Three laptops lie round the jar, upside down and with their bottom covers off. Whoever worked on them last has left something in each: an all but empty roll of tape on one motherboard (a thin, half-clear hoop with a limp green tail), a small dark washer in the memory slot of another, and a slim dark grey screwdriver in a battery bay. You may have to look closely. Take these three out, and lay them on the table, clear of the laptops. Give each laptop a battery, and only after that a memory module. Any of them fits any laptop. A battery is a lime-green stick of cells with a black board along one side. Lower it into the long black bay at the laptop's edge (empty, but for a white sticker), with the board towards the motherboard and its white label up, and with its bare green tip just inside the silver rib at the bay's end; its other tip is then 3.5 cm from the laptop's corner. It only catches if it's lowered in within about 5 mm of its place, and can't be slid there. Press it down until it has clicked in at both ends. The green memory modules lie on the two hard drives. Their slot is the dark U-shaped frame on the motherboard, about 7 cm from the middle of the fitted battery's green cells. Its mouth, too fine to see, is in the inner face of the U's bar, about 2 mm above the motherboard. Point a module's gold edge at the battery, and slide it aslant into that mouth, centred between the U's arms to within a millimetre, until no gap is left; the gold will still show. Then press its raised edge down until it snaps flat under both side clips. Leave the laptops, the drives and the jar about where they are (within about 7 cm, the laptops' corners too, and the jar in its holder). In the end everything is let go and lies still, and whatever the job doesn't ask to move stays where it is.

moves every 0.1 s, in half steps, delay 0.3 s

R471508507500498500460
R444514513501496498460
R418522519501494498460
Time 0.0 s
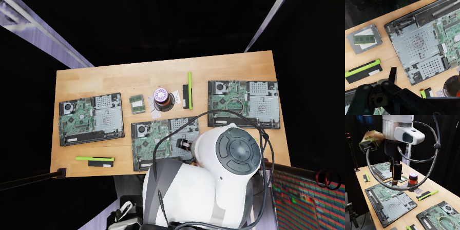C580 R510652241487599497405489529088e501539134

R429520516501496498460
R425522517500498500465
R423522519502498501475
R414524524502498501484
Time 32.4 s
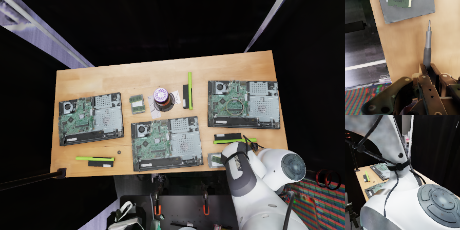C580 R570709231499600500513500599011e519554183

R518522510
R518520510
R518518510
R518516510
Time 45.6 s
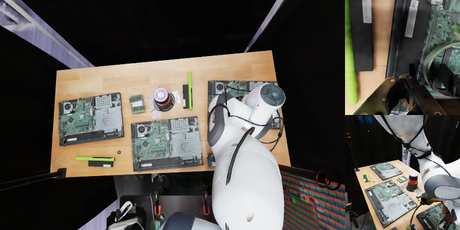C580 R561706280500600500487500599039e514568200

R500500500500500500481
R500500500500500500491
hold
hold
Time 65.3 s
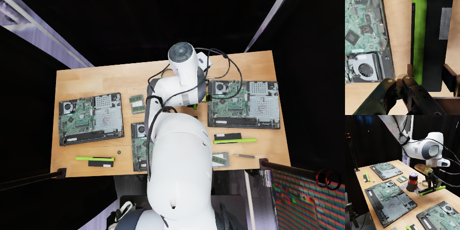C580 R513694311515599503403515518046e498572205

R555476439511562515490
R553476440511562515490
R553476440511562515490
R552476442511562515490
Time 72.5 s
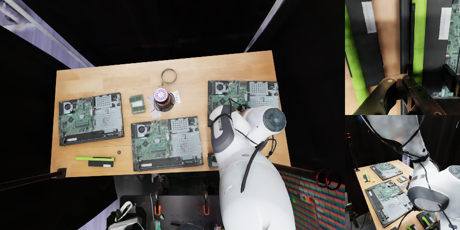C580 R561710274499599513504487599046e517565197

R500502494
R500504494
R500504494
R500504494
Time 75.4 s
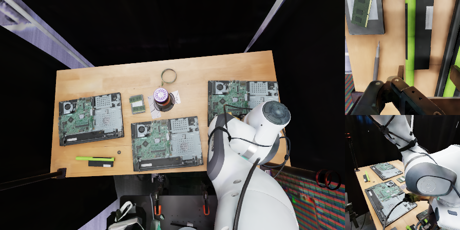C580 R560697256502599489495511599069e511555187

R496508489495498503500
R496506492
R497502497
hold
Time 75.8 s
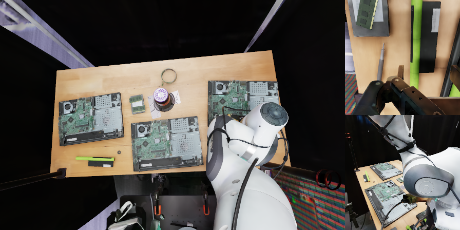C580 R559699253502599487494513599069e511555188

hold
hold
hold
hold
R500496503
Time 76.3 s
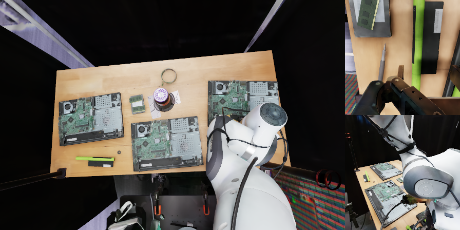C580 R559700252502599486494514599069e511556188

R500498503
R500498503
hold
hold
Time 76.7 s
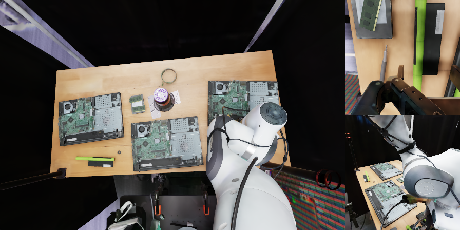C580 R559700252501599485494515599069e511556188

hold
hold
R500518500
R500534500
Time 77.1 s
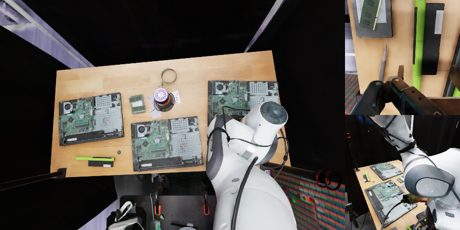C580 R559699252501599485493515599069e511556188

R500548500
R500554506
R502544510
R502540513
R502534513
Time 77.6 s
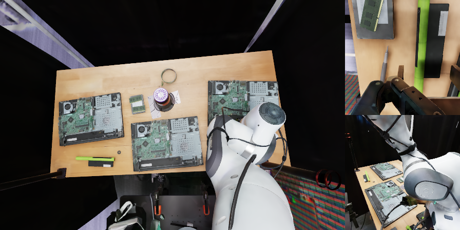C580 R558703251501599483492517598069e511557190

R502528513
R502526510
R502524510
R502522510
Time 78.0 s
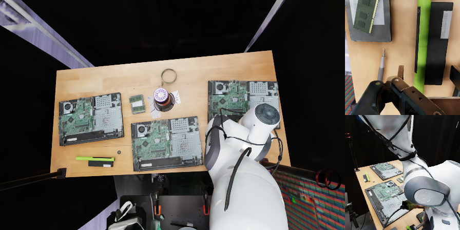C580 R558707251501598483492517598069e511560193

R502522510
R501522511
R501518511
R501516511
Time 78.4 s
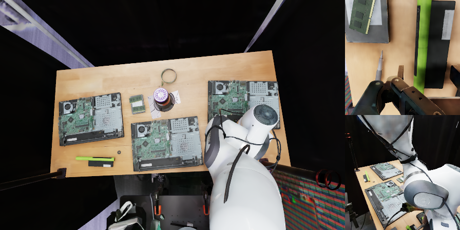C580 R558710251501598483492517598069e511562195

R501512508
R501510508
R501508508
R501506508
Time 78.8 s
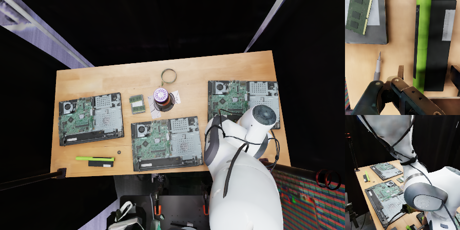C580 R558712251501598483492517598069e511563196

R501506508
R501506508
R500506506
R500504503
hold
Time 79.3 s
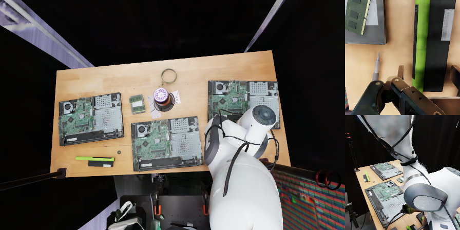C580 R559713252501599483492517598069e512563196

hold
hold
hold
R498498499500500500461
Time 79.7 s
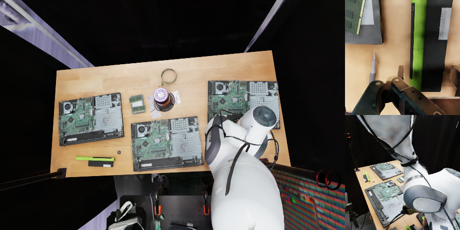C580 R559713253501599485493515599069e512563196

R498498499500500500461
R498498499500500500464
R498498499500500500473
R498498499500500500482
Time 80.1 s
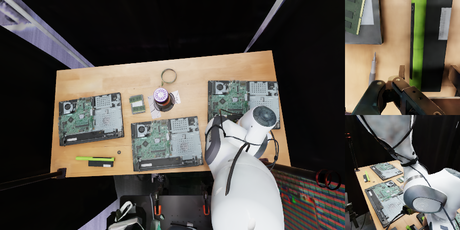C580 R559713253501599485493515599062e512563196

R498498499500500500485
R498498499500500500485
R498498499500500500485
hold
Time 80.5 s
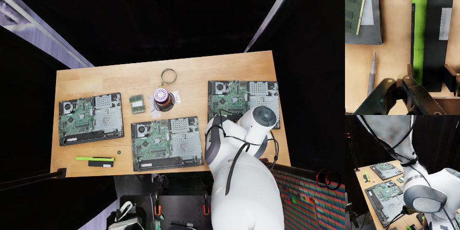C580 R559713253501599485493515599046e512563196

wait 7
R498450499
R497402497
R481374492
R465358483500500500490
R438388468503500500490
R420422458504502498490
R414452453
R413474455504502495490
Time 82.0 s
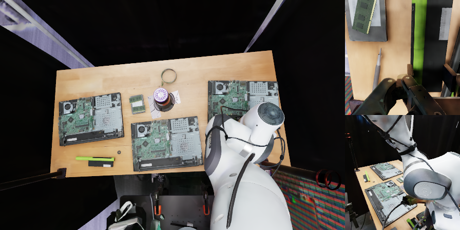C580 R557702254500599487492513599046e510557190

R416482460507502495490
R416486463510502495490
R437486472507504495490
R435484474508504496490
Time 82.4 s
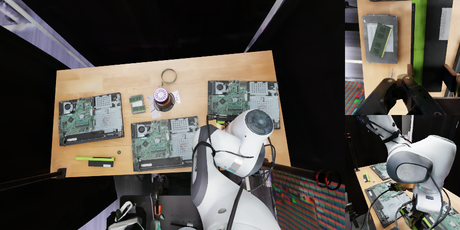C580 R542694248499599489490511599046e507549177

R431482476508504496490
R421482475511504496490
R433482480508504496490
R430482480508502496490
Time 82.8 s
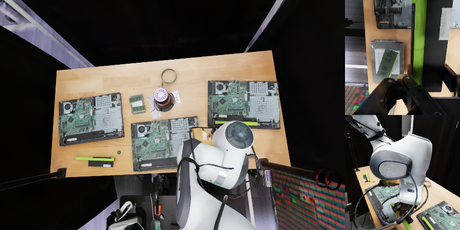C580 R532694244499600492490508599046e505546172

R429482479510502498490
R422484478511504496490
R435484481510504498490
R430484480510504498490
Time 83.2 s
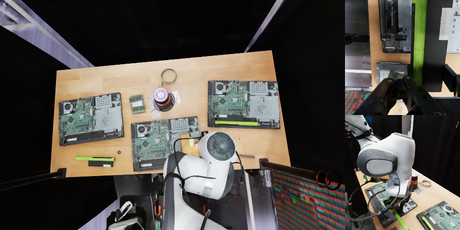C580 R519694240499600496489504599046e504543165

R427484480510504498490
R419484481510504498490
R432484484510502498490
R429484484510502498490
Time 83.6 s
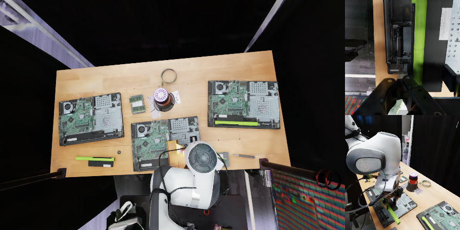C580 R508694236499600500489500599046e503542161

R426484485511504499490
R418484483511504499490
R429486487510504498490
R426486485510504498490
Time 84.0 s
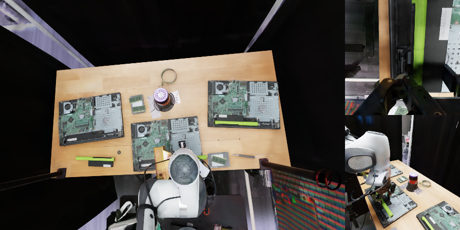C580 R496694232499600503488497599046e502541157

R424486485511504499490
R414486484511504499490
R428486489510502501490
R431496489510502501490
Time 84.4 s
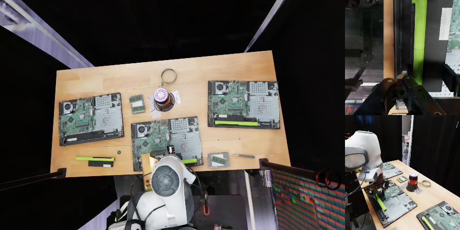C580 R485694228499600507488493599046e500540154

R438504492510504501490
R444510495508504499490
R462522499506504500490
R479532509
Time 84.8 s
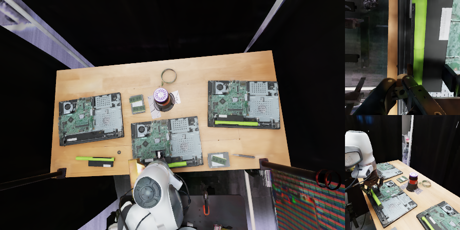C580 R475694225498599510487490599046e498540153

R494532516
R499532517
R496530520
R493526523
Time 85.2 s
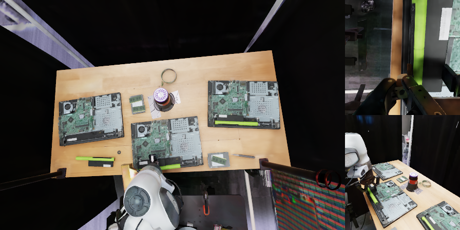C580 R468697222498599513487487598046e496541155

R494520526
R495518527
R498520527
R496516526
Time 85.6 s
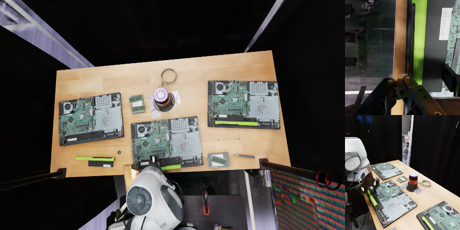C580 R469701221499599513487487598046e496542160

R496514523
R493512523
R491508523
R491506523
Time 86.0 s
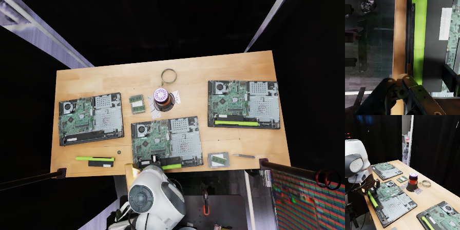C580 R469703221499599513487487598046e495543164

R492504522
R492502522
R493502520
R493502520
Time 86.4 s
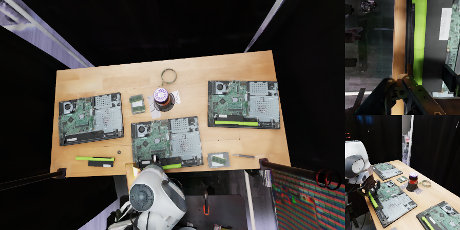C580 R469704221498599513487487598046e495544166

R493502518
R495504512
R498502506
hold
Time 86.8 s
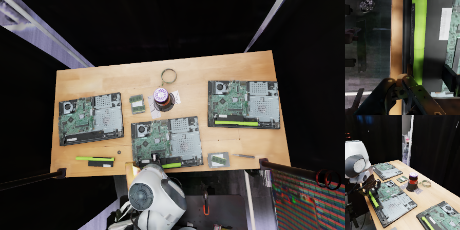C580 R469704223499599513488487598046e495544167

hold
hold
hold
R500500500
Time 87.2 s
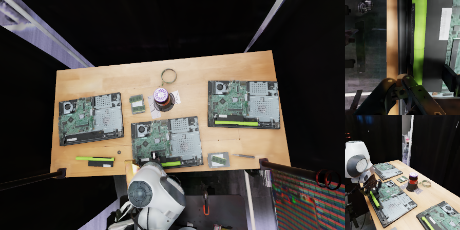C580 R468705224499599513489486598046e494545169

R499502502
R499506502
R499510502
R499516502
R499522502
R499524502
